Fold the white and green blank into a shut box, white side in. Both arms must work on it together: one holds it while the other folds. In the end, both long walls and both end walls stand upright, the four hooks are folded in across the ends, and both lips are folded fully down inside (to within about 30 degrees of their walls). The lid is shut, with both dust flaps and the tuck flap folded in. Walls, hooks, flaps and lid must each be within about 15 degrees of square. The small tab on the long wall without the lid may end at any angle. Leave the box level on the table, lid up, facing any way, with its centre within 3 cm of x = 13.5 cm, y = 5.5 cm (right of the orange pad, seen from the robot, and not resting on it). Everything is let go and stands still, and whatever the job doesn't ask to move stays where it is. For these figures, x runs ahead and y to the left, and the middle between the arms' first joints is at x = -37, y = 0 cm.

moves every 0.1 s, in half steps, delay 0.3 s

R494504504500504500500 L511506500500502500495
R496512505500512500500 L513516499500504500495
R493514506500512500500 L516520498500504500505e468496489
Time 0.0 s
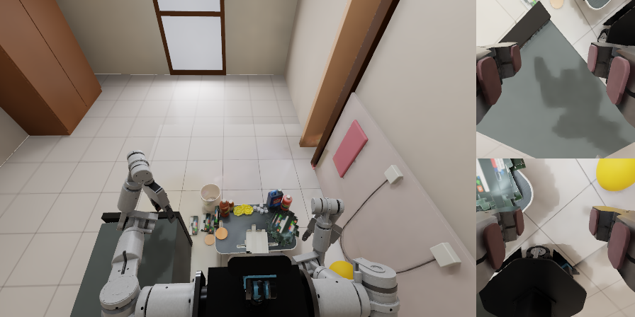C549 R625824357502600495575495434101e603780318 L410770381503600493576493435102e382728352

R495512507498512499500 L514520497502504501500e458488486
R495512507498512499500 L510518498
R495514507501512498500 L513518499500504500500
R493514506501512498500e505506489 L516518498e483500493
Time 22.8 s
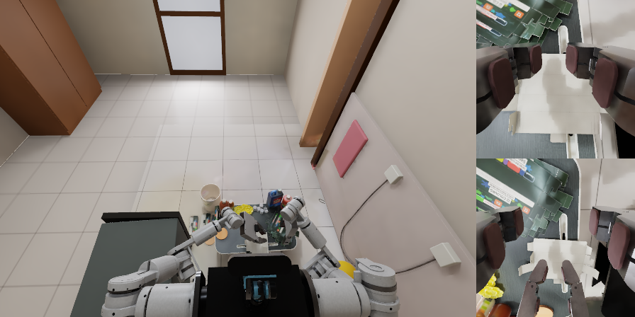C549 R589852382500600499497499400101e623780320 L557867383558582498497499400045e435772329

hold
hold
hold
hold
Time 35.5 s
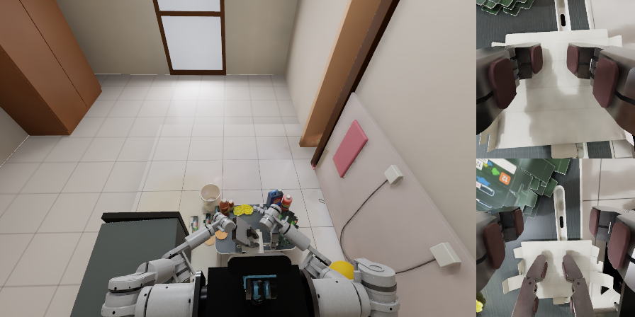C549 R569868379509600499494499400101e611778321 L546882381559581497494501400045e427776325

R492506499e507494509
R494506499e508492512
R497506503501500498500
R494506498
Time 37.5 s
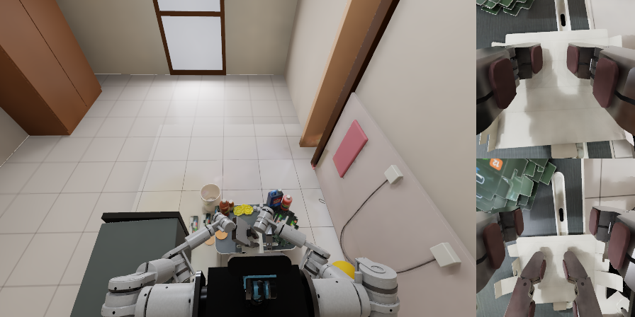C549 R565873379513599498492499400101e611774327 L546882381559581497494501400045e427776325

hold
hold
hold
hold
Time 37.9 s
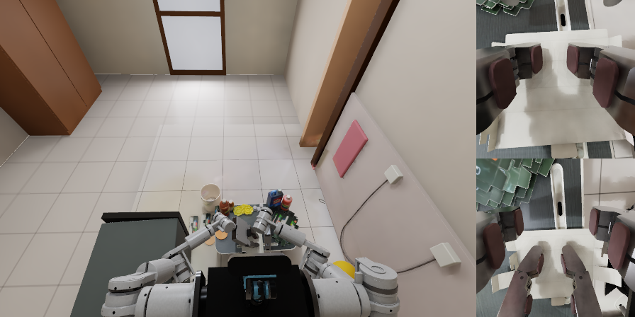C549 R563873379512599498493499400101e611773328 L546882381559581497494501400045e427776325

hold
R497508501501498498500
R497516503501496498500
R497516503
R499514502500496500500
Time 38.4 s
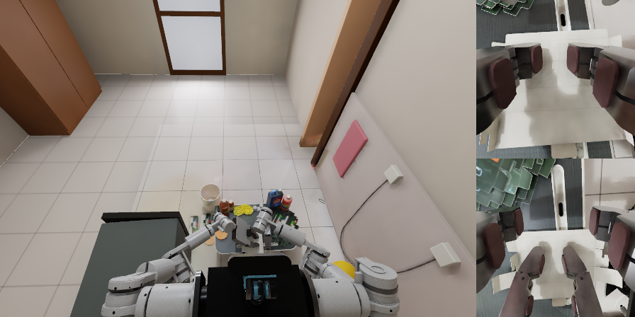C549 R564874379513599499493500400101e611773328 L546882381559581497494501400045e427776325

R499512502
R499508502e509494510
R499508502e509492510
R503508503
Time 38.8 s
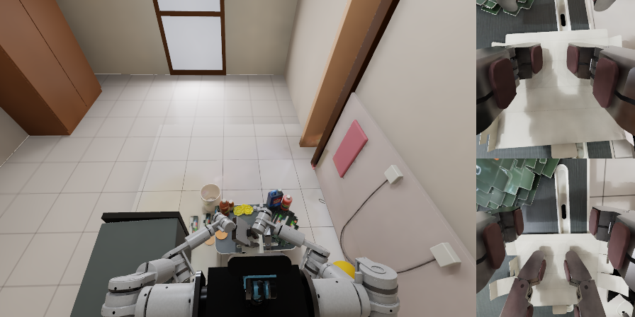C549 R564877380514599499495500400101e611772328 L546882381559581497494501400045e427776325

R499508502
R498508499
R500508500
R500508500500498500500
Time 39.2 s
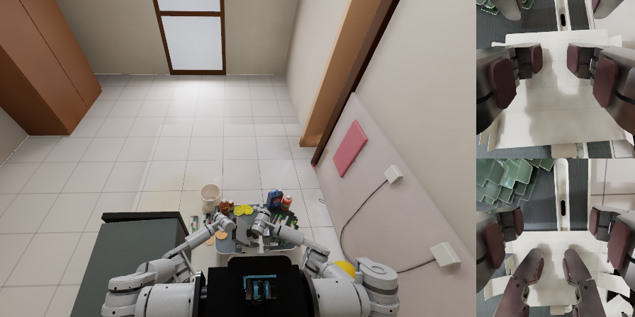C549 R562879380513599499496500400101e611772329 L546882381559581497494501400045e427776325

R500506500
R500504500e507492509
R499504502e508492512
R501504503
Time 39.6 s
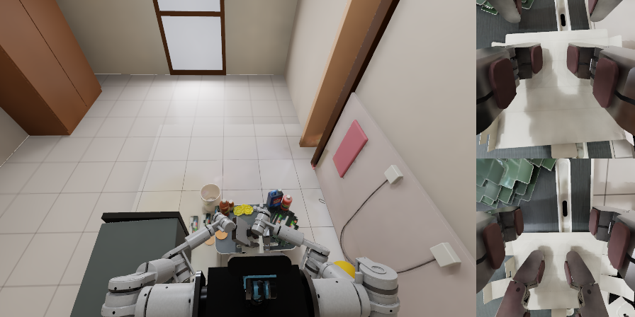C549 R562880380513599499496500400101e611772329 L546882381559581497494501400045e427776325

R500504500
R498506499
R500504500
R500504500
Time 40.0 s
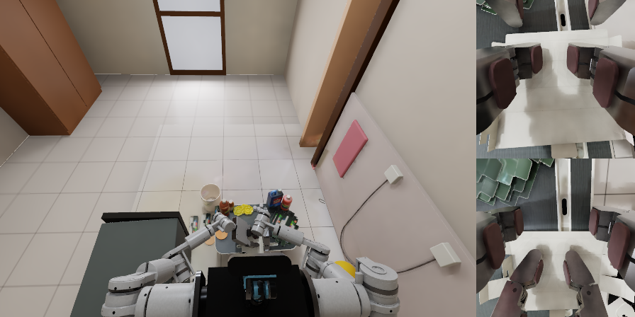C549 R562881380513599499497500400101e611771330 L546882381559581497494501400045e427776325

R500504500
R500504500e507494509
R500504500e507492509
R502504501
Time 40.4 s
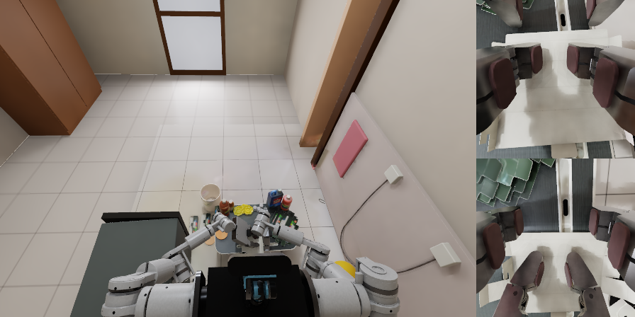C549 R562882380514599500496500400101e611771330 L546882381559581497494501400045e427776325

hold
hold
hold
hold
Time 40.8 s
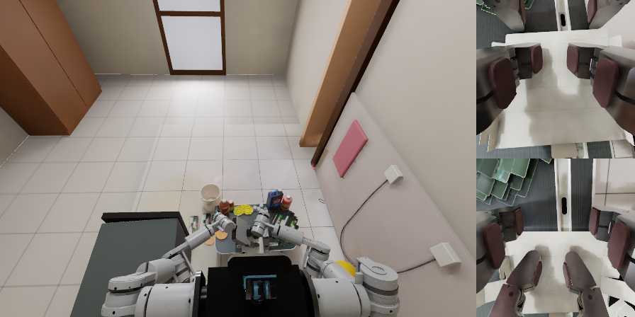C549 R561883380513599499497500400101e612770331 L546882381559581497494501400045e427776325

hold
R497500501
R496502500
R496502500
R496500500
hold
R496500500
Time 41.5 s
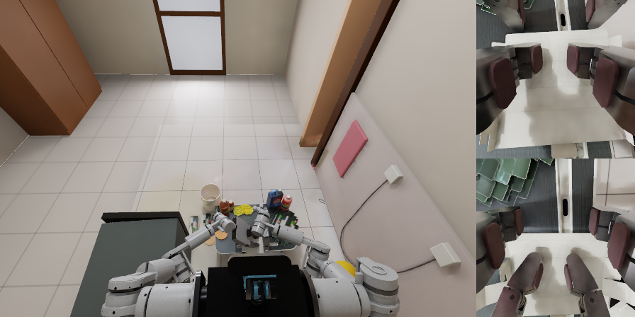C549 R562883380514599499496500400101e612770331 L546882381559581497494501400045e427776325

R495500502
R495500502e502490512
R496500500e503490512
hold
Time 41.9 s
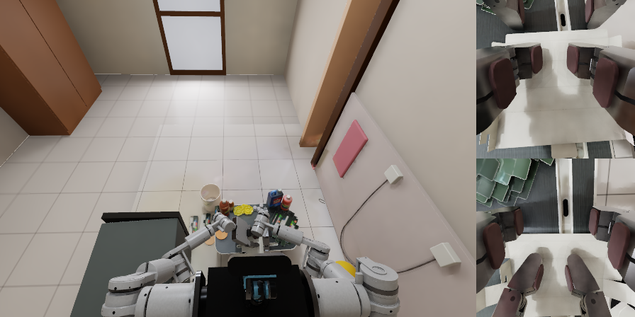C549 R562883380514599499496500400101e611770331 L546882381559581497494501400045e427776325

hold
hold
hold
hold
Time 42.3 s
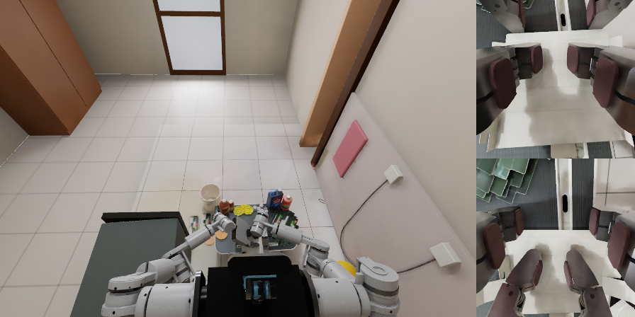C549 R560883380514599499497500400101e611769333 L546882381559581497494501400045e427776325

hold
R498494499
R496488500
R496486500
R496486500
R496486500
R496486500
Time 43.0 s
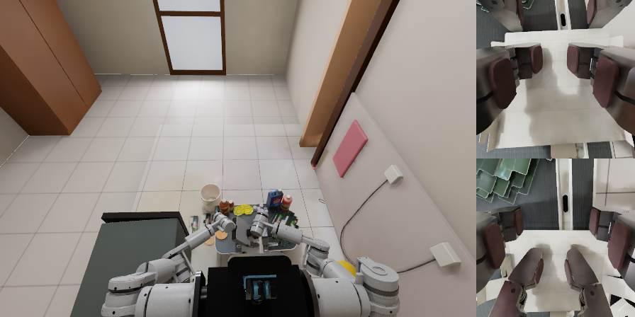C549 R560882380514599499496500400101e611768333 L546882381559581497494501400045e427776325

R493488501
R491488501
R491490501e499488513
R491492501e501488513
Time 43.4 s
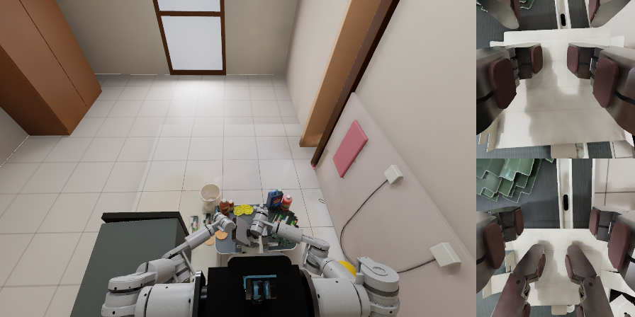C549 R559879381514599500496500400101e611767334 L546882381559581497494501400045e427776325

R495494502
R496496500
R496498500
R496498500
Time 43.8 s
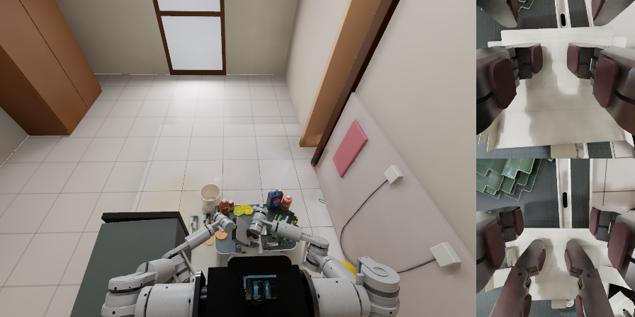C549 R558877381514599499496500400101e610766336 L546882381559581497494501400045e427776325

R496498500
R496500500
hold
Re505492509
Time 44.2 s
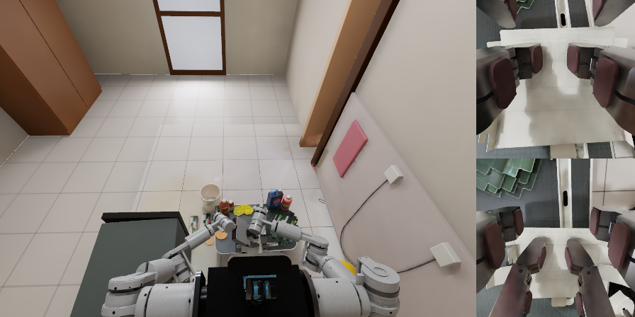C549 R558876381515599499496500400101e610765336 L546882381559581497494501400045e427776325

Re505492509
hold
hold
hold
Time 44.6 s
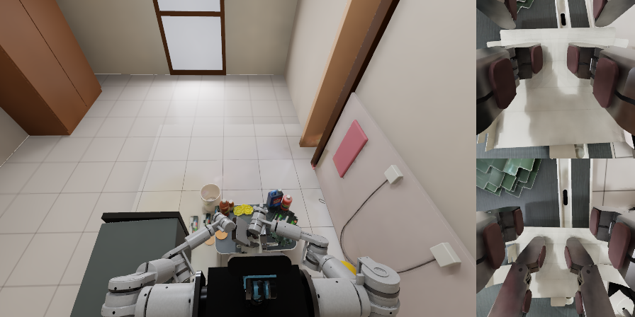C549 R557876381515599499496500400101e610764337 L546882381558581497494501400045e427776325

R505500498
R512500498
R512500498500502500500
R512500497
R512500497500502500500
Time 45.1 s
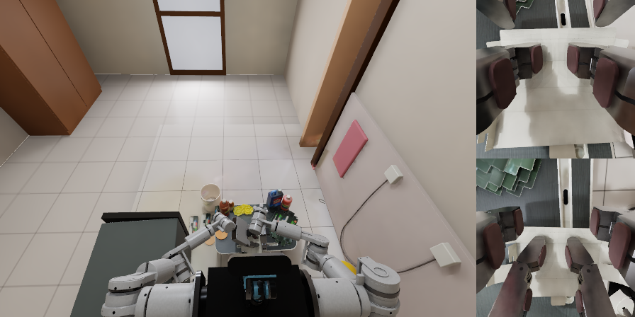C549 R557876381514599500497500400101e610764337 L546882381558581497494501400045e427776325

R512500498
R509500499
R505504498
R504508500
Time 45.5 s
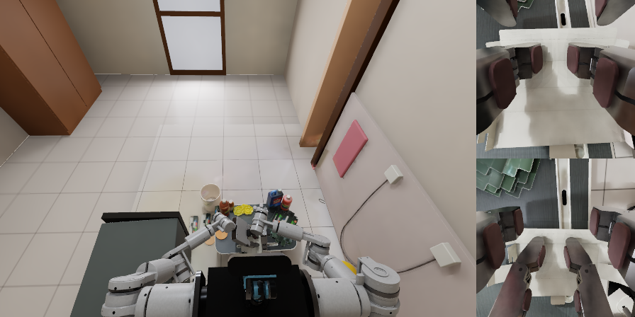C549 R558876380513599500495500400101e612765337 L546882381558581497494501400045e427776325

R504508500
R504506500
R505506498e507494505
R504504500e508494508
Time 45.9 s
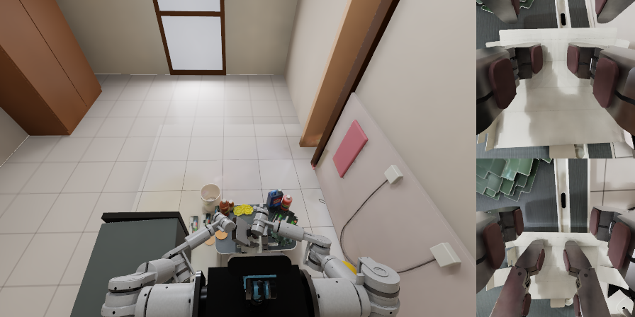C549 R559877380513599499495500400101e613765337 L546882381558581497494501400045e427776325

R506504501
hold
R500504500
R500506500
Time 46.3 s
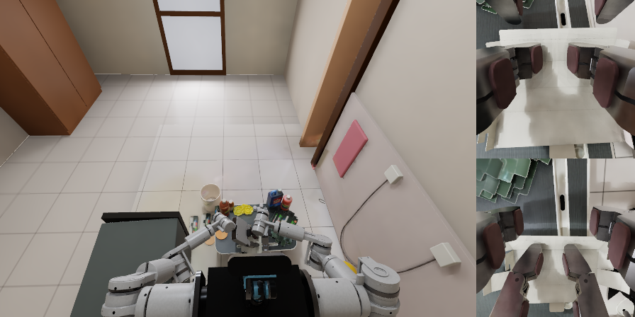C549 R560878380513599499495500400101e614765337 L546882381558581497494501400045e427776325

R501506498
R501504498
R500504500
R500506500
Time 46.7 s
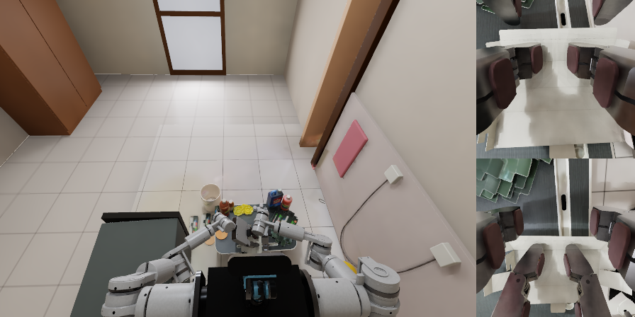C549 R560878380513599499495500400101e614765337 L546882381558581497494501400045e427776325

R501506498
R501504498
R500504500
hold
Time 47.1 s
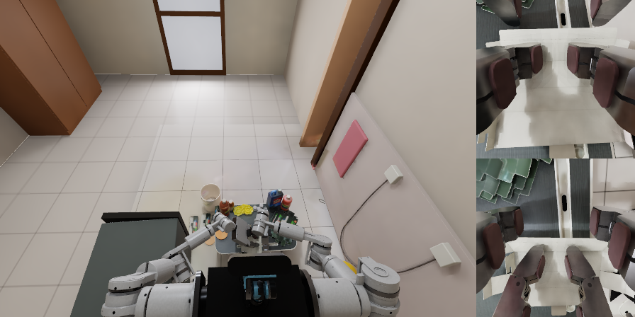C549 R560879380514599499494500400101e614765337 L546882381558581497494501400045e427776325

hold
hold
hold
hold
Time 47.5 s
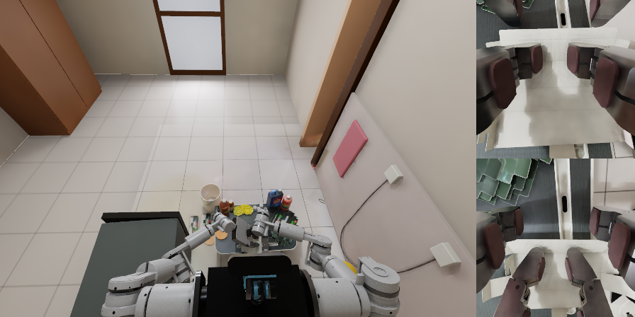C549 R561880380514599499494500400101e614765337 L546882381558581497494501400045e427776325

R494498499
R490496498
R490498498
R492498499
R492496499
R489496500
R491498501
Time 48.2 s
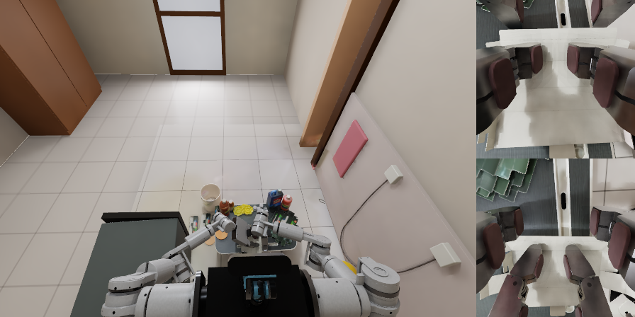C549 R559880380514599499495500400101e613765337 L546882381558581497494501400045e427776325

R496496500
R496496500
R494496499
R494496499
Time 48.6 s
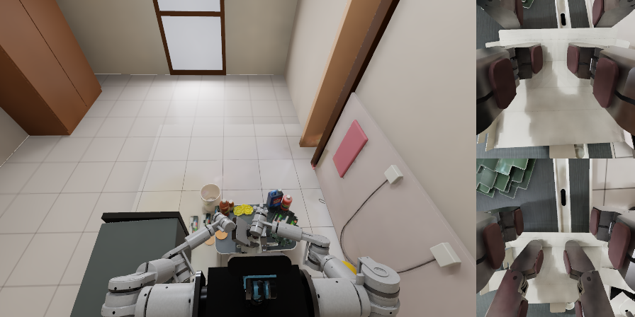C549 R558879380514599499494500400101e611765337 L546882381558581497494501400045e427776325

R493492501e500488511
R493490501e499486513
R494490504
R490492502
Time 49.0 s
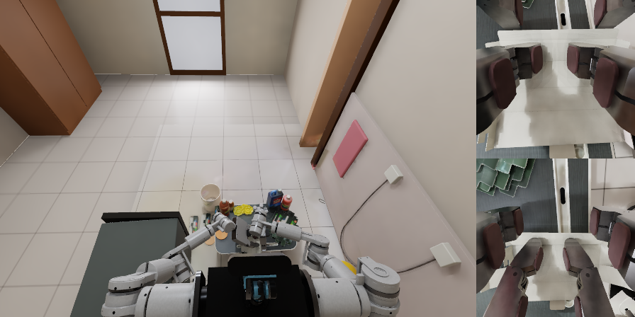C549 R557878379514599499494500400101e610764337 L546882381558581497494501400045e427776325

R495496502
hold
hold
hold
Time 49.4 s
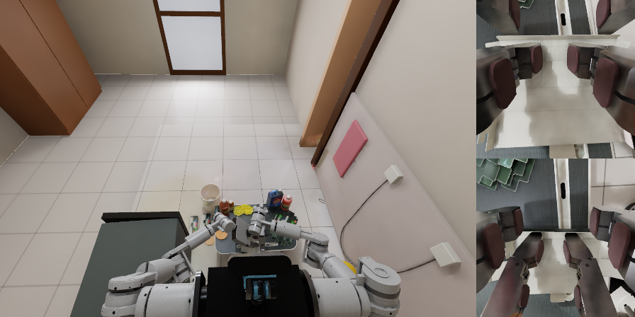C549 R555877380514599499494500400101e610762339 L546882381558581497494501400045e427776325

hold
R498500499
R496500498
R496500500
R494500499
R494500499
hold
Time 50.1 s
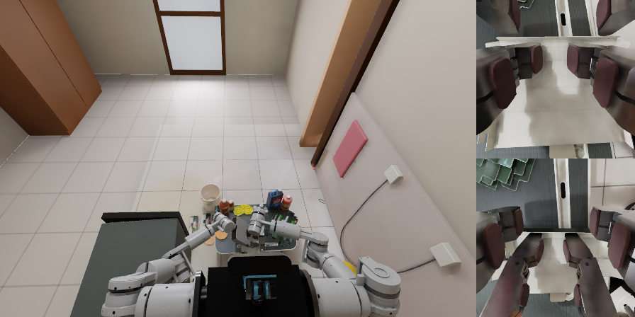C549 R555877380514599499494500400101e609762339 L546882381558581497494501400045e427776325

hold
Re503492508
Re503492508
hold
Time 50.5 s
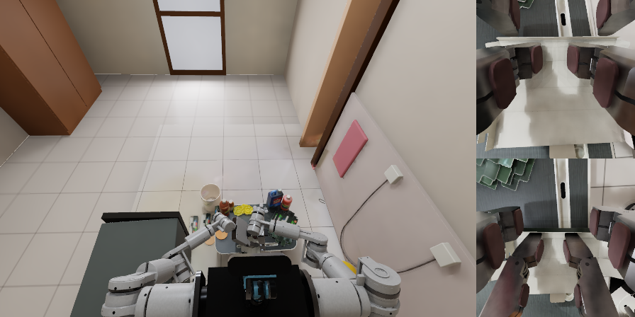C549 R555877380515599499494500400101e608762339 L546882381558581497494501400045e427776325

hold
hold
R497498501
R497496501
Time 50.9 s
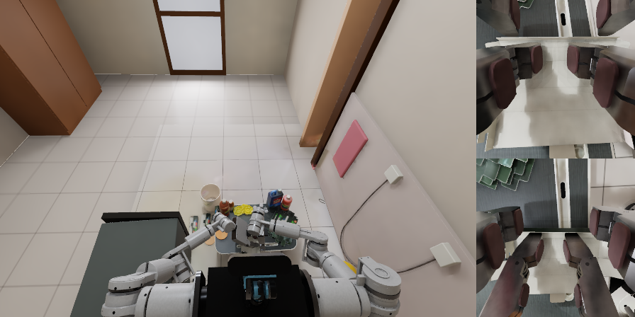C549 R554877380515599499494500400101e609761340 L546882381558581497494501400045e427776325

R498494499
R498494499
hold
hold
hold
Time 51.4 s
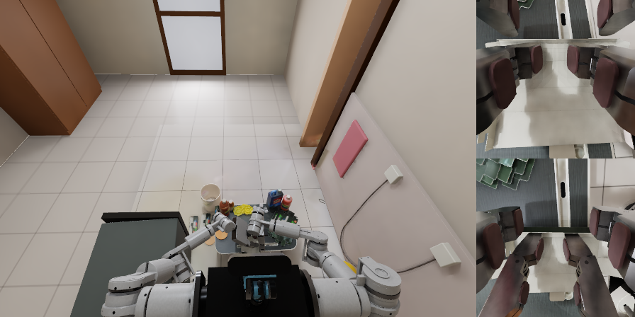C549 R554876380515599499495500400101e609761340 L546882381558581497494501400045e427776325

hold
R497500501
R496500500
hold
hold
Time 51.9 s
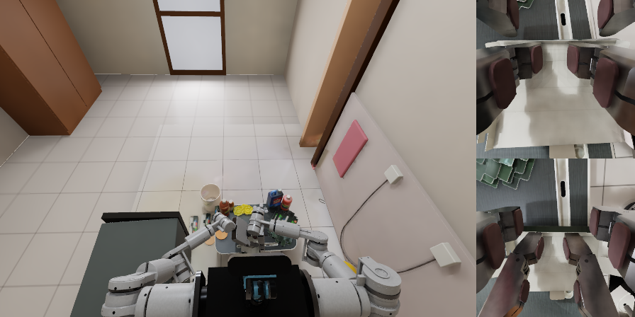C549 R554876380514599499495500400101e609761340 L546882381558581497494501400045e427776325

hold
hold
hold
R506498501
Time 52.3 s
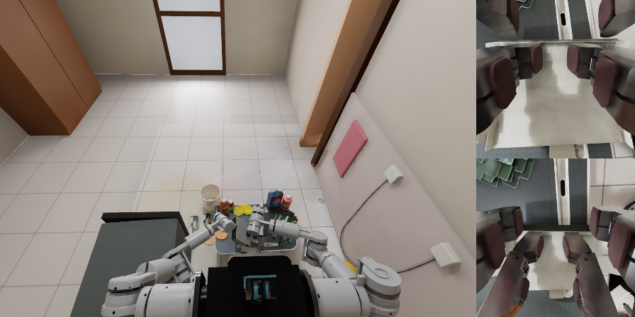C549 R553876380514599499495500400101e609761340 L546882381558581497494501400045e427776325

R513496499
R518494499
R517494501
R517492507 L496500498
R518488514 L496498498
R516486518 L496498498
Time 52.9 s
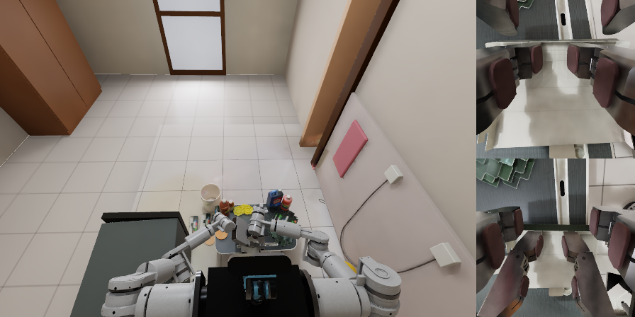C549 R554874379513599499495500400101e611760341 L546882381558581497494501400045e427776325

R517484520499498502500 L494498499
R518484519 L494498499
R510494524501500503482 L494498499
R500502526501500503482 L494498499
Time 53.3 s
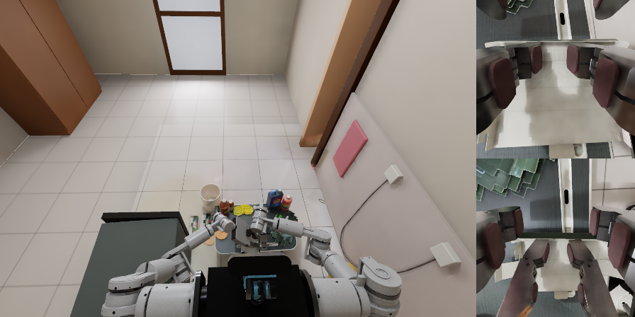C549 R558872383513599499496500400101e613760342 L545882381558581497494501400045e426777325

R500504526 L493498501
R499502528501500503500 L493496501
R498502530500500504500 L494496499
R500502522 L496498500
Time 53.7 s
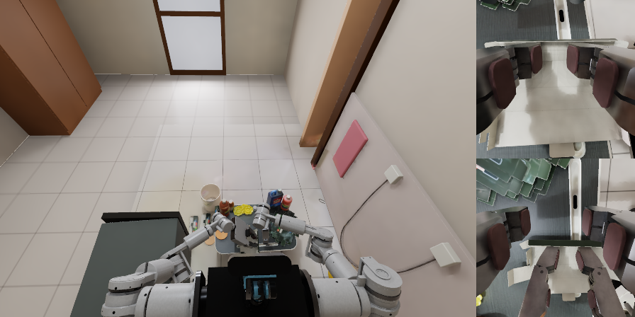C549 R561871388512599499495500400083e615758343 L543882381558581497494500400045e425777324

R500502522501502503487e490502498 L491496501
R498504525501500503487e490502498 L487492499
R497504527498500504500 L486492498
R497502527 L487492501
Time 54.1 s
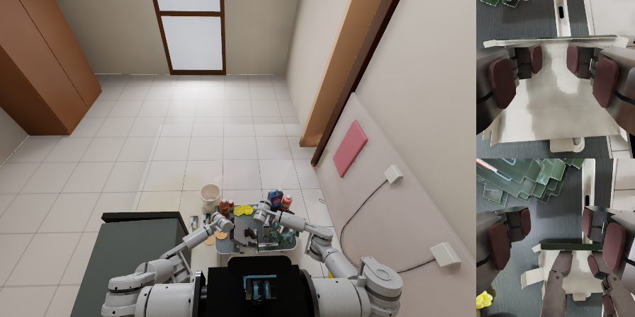C549 R560872393510600500495500400075e614757344 L541882381558582497494500400045e424777324

R499502528501500503500 L487490501
R498502521 L489492500
R500502520499500502487 L488496497500500504496
R500502526501500503487 L485498494501500509500
